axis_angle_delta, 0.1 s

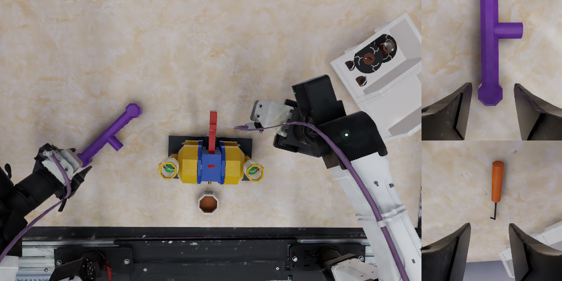R 343 -215 94, -2 3 -100, 97 -25 -2, 48. L 277 306 82, 47 -51 -72, -73 -68 1, 52. Camera 401 23 783, -11 -3 -99, 0 -100 3

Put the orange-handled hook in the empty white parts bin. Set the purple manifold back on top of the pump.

right position: 0.4 -0.5 -1.0; rotation: -0.97 0.09 -0.21 4.3; gripper: 4.8
left gripper: 5.2
